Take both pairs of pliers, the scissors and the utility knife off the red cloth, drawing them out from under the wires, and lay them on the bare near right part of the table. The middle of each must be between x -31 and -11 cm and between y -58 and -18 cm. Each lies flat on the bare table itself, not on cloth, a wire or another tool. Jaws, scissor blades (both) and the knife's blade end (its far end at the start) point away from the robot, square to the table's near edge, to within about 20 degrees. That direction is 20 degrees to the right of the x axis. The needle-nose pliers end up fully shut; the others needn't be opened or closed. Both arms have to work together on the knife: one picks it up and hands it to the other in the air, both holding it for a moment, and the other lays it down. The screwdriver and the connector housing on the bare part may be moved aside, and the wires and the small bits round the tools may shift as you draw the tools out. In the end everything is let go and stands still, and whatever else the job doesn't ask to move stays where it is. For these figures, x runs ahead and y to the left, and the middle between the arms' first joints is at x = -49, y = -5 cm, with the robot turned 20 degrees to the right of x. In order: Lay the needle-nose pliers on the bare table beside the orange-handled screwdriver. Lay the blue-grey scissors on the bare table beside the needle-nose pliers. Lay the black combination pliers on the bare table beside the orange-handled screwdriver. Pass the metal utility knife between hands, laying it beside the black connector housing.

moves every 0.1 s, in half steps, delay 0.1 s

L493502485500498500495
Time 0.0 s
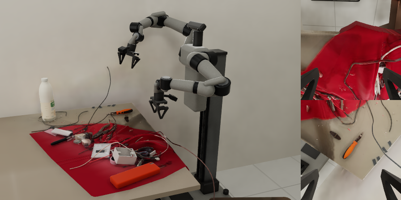C520 R460615728472595487416483552089e518549794 L510670659497600502537503407089e588615623

L486502469499498502495
L473504441497496503486e488476493
L462504424496494505489e481472495
L451504395493490506480
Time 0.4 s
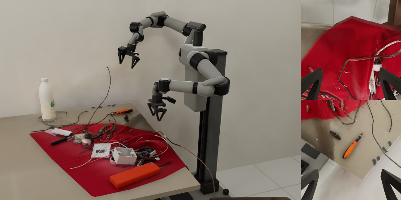C520 R460615728472595487416483552089e518549794 L506672651496600501539502408076e587614623

L444506386495490507485
L441508387497490508477
L438506390497490508485e442506507
L440506397497492509478e436504511
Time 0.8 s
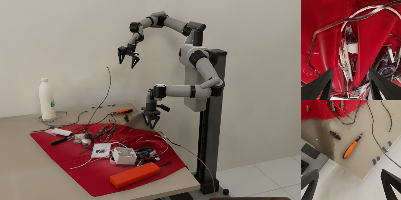C520 R460615728472595487416483552089e518549794 L498675630494600497546500411049e581615624

L442502402495492509486
L453518436498494506491
L466532464
L477536494
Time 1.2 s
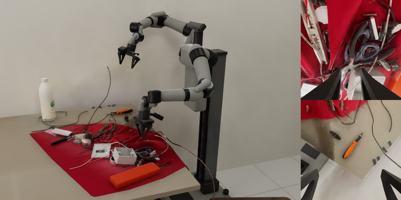C520 R460615728472595487416483552089e518549794 L488679608491599492552498415026e568619627

L487536502
L494520504e497502501
L501512504e504490495
L505500493
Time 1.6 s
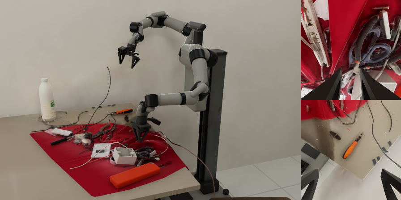C520 R460615728472595487416483552089e518549794 L485685609489599494551500414026e563623630

L500488487
L502492488
L501494492
L499496496
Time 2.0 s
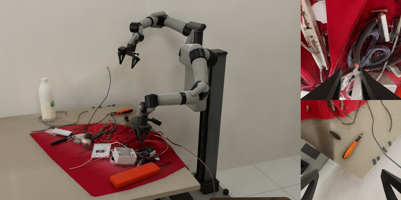C520 R460615728472595487416483552089e518549794 L485686609490599494551500414026e563622630

hold
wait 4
L510514495499498502500
L521530490499494502500
L522550493
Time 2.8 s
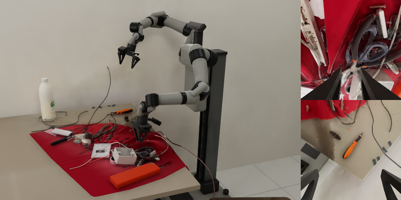C520 R460615728472595487416483552089e518549794 L485685607488599492552500415026e564623630

L512560502e500512506
L500542511e493496502
L497522508
L498508493500500500492
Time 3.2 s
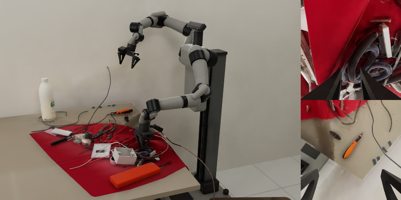C520 R460615728472595487416483552089e518549794 L488694607490599493553500415026e565625631

L496510499500500500492
L495510507502500501478e498484495
L496508511502502501482e498480493
L503504503501502498490
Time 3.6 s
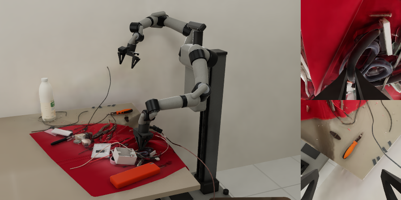C520 R460615728472595487416483552089e518549794 L487695606489599493554500416011e565624630

L504504501501500498490
L504506501501500498490
L503506503
L503506503
